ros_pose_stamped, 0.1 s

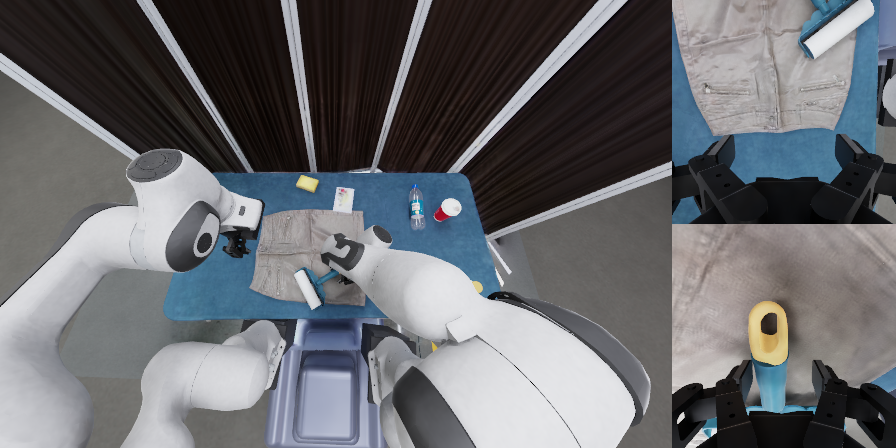R 278 -7 38, -30 37 -88, -79 -61 2, 51. L 327 257 319, -1 -1 -100, -100 -2 1, 85. Camera 190 -3 874, 35 3 -94, 11 -99 1
right_pose: {position: {x: 0.2779, y: -0.0068, z: 0.0380}, orientation: {x: -0.868, y: 0.431, z: 0.225, w: 0.100}}
right_gripper: {position: 0.0507}
left_pose: {position: {x: 0.3275, y: 0.2566, z: 0.3191}, orientation: {x: 0.715, y: -0.699, z: -0.001, w: 0.010}}
left_gripper: {position: 0.0849}

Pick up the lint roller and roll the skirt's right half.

right_pose: {position: {x: 0.2873, y: -0.0006, z: 0.0237}, orientation: {x: -0.874, y: 0.422, z: 0.218, w: 0.102}}
right_gripper: {position: 0.0096}
